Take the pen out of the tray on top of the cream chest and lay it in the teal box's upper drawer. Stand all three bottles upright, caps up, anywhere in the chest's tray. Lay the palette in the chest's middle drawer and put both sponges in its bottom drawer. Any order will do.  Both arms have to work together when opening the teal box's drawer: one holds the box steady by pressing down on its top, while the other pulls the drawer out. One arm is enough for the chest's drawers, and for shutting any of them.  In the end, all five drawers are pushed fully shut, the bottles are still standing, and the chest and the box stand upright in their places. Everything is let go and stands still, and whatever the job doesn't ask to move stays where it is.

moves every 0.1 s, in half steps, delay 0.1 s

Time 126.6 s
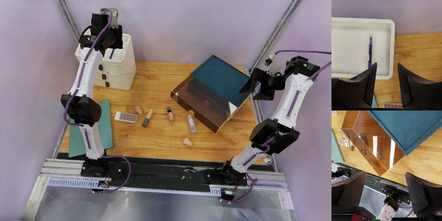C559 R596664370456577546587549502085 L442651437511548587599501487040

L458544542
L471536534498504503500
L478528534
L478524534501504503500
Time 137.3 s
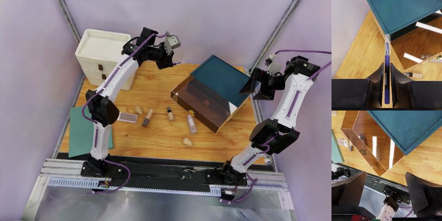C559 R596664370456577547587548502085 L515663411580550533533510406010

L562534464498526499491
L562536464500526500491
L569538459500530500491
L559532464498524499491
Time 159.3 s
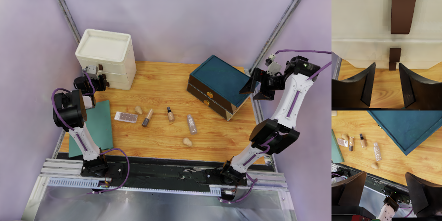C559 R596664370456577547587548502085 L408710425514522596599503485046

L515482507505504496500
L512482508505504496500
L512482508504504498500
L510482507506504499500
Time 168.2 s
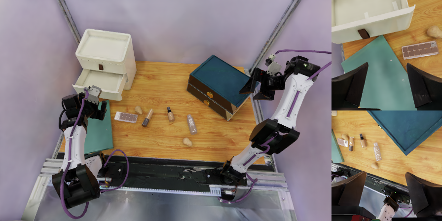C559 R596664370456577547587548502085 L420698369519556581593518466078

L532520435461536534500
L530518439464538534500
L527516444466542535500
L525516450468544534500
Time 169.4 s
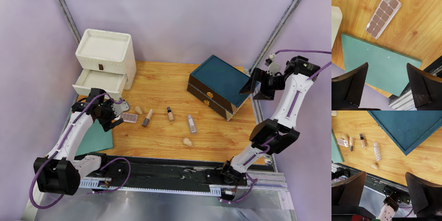C559 R596664370456577547587548502085 L437706354525590535544522413078

L520524510479548532500
L519530529479548532500
L520534544479548532500
L518540557481546533500
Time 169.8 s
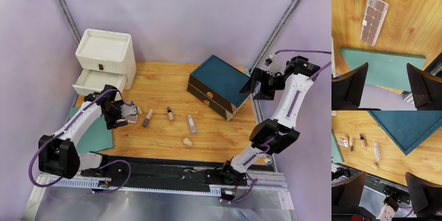C559 R596664370456577547587548502085 L441711357519596519520515403078

L516538560483542530500
L514532556488538526500
L506514539494526517500
L505508532496524514500
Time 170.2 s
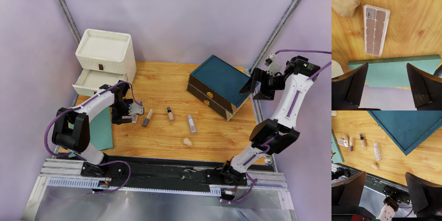C559 R596664370456577547587548502085 L444719365509599506502506400078

L506506528496520514500
L509510527494520513500
L506514520491518513500
L503512514492516512500
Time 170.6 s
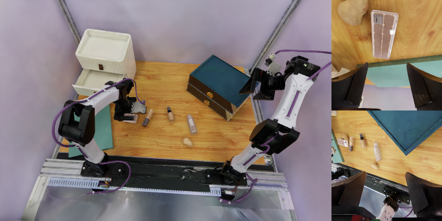C559 R596664370456577547587548502085 L446721370506600505494505400078

L501506513493516510500
L502504511493516510500
L502504511493516510500
L503506509491514511500
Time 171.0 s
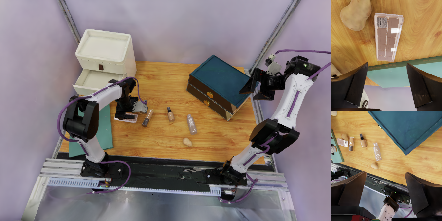C559 R596664370456577547587548502085 L447723373503600503490504401078

L501504503492512509500
L499502497493510507500
L495498490493508507500
L495496490493508507500
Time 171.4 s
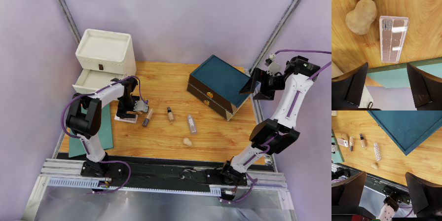C559 R596664370456577547587548502085 L447724376502600503487503401078

L495496490493508507500
L496496488493508507500
L498498489494506506500
L497500491495504504500
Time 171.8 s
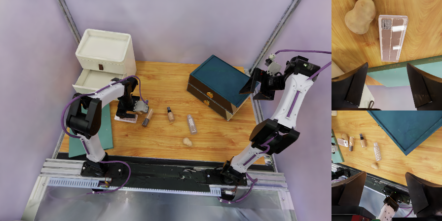C559 R596664370456577547587548502085 L447723375501600502485502401078

L497500493
hold
hold
hold
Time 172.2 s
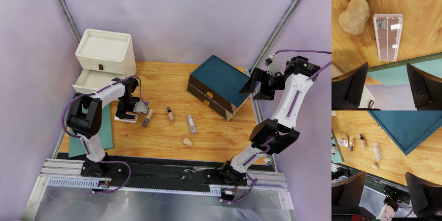C559 R596664370456577547587548502085 L447723374499600499484499401078

hold
L502526501500500496500
L501550498499500490500
L502574497498500484500
L502592489496500481500
L504578493499498483500
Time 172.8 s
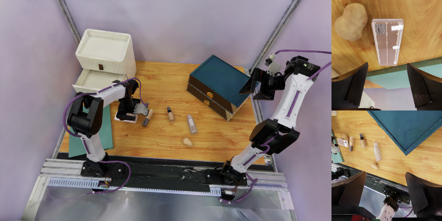C559 R596664370456577547587548502085 L447729373501600498482499402078

L506558502501498487500
L510534507505500489500
L510520507504500491500
L506516499501500491500
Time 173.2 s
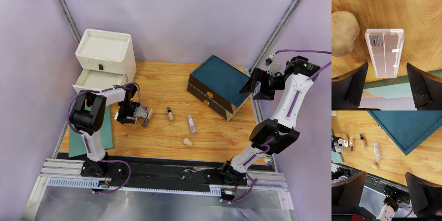C559 R596664370456577547587548502085 L447736374504600498482499402078

L503514492498498492500
L502514489497498493460
L500514488497498493460
L499512490498498496460
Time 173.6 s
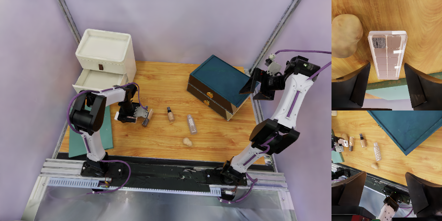C559 R596664370456577547587548502085 L448736374506600499482500402060

L500510493498498496460
L500510493498498496460
L500510493498498496460
L500476478
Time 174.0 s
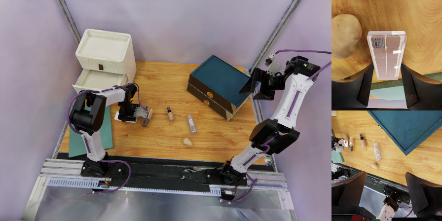C559 R596664370456577547587548502085 L448736374506600499482500402053

L498440466
L499406454
L498376451
L499398464
L501430477
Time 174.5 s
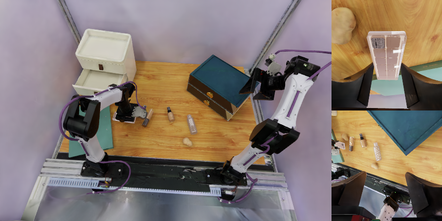C559 R596664370456577547587548502085 L447727369508600499482500402053

L501464487
L503478492
L504478498
L504478500
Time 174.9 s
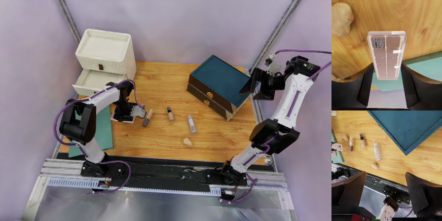C559 R596664370456577547587548502085 L446723367508600497482499402053

L505480503
L507482504
L504486505
L501490503
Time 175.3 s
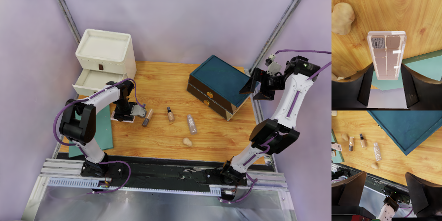C559 R596664370456577547587548502085 L447721367508600497483499401053

L499496502
hold
hold
hold
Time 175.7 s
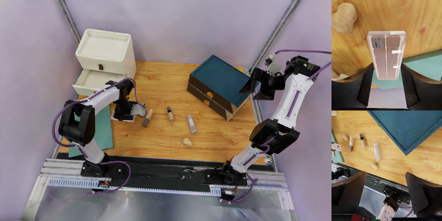C559 R596664370456577547587548502085 L447720367508600499483500401053

hold
L494502472506508499490
L489502443509518497490
L485504416512526496490
L470478440518526495490
L457458477519522496490
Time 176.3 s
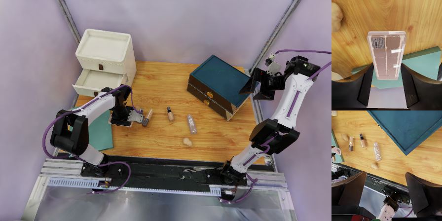C559 R596664370456577547587548502085 L445719358509600502479504402053

L446440532516510498490
L438436560509500501490
L439428584506496502490
L444426595506496502490
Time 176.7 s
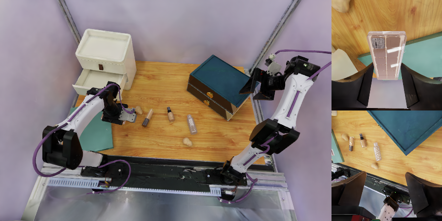C559 R596664370456577547587548502085 L437708362511598514478516404053

L444432590502494501490
L445434586500494500490
L445436586500492500490
L445438586500492500490
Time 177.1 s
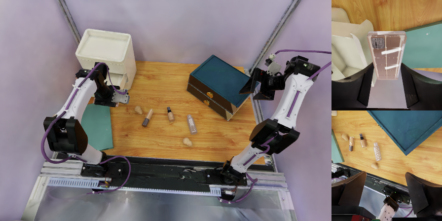C559 R596664370456577547587548502085 L428693378510597522485523404053

L456462586500496500490
L467486584
L478506579496502500490
L487524582496506500490
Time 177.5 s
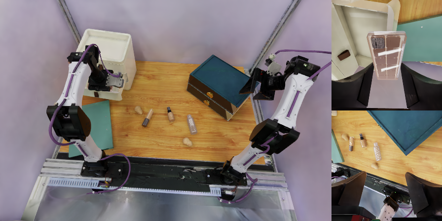C559 R596664370456577547587548502085 L421684392508596526490527404053

L491534587500508500490
L496542590500510500490
L497564579502512501490
L498582570504512500490
